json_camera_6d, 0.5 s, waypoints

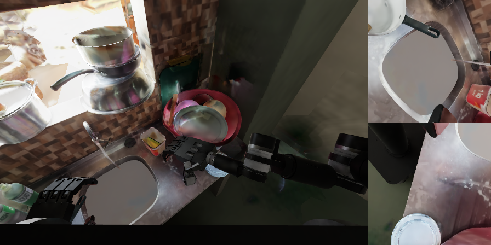R 9 222 697, -76 63 17, 1 -25 97, 112, tips -37 85 167, 54 203 221, 52 231 197, 52 250 165. L -352 322 578, 79 -21 58, 61 41 -68, 100, tips -28 -95 161, 20 -200 201, 15 -225 176, 13 -242 144. Base. Camera 862, -1 -66 -75
{"right": {"position": [0.009, 0.222, 0.697], "rotation": [-0.654, -0.734, -0.185, 0.009, -0.251, 0.968], "gripper": 0.112, "thumb": [-0.037, 0.085, 0.167], "index": [0.054, 0.203, 0.221], "middle": [0.052, 0.231, 0.197], "ring": [0.052, 0.250, 0.165]}, "left": {"position": [-0.352, 0.322, 0.578], "rotation": [0.101, -0.888, -0.448, 0.611, 0.411, -0.677], "gripper": 0.100, "thumb": [-0.028, -0.095, 0.161], "index": [0.020, -0.200, 0.201], "middle": [0.015, -0.225, 0.176], "ring": [0.013, -0.242, 0.144]}, "base": [0.000, 0.000, 0.000]}

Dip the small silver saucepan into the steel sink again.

{"right": {"position": [-0.016, 0.237, 0.691], "rotation": [-0.636, -0.728, -0.258, -0.055, -0.290, 0.956], "gripper": 0.112, "thumb": [-0.037, 0.085, 0.167], "index": [0.054, 0.202, 0.220], "middle": [0.053, 0.231, 0.197], "ring": [0.053, 0.250, 0.165]}, "left": {"position": [-0.352, 0.323, 0.578], "rotation": [0.101, -0.887, -0.449, 0.611, 0.412, -0.676], "gripper": 0.100, "thumb": [-0.027, -0.096, 0.160], "index": [0.021, -0.200, 0.201], "middle": [0.015, -0.225, 0.176], "ring": [0.013, -0.242, 0.144]}, "base": [0.000, 0.000, 0.000]}
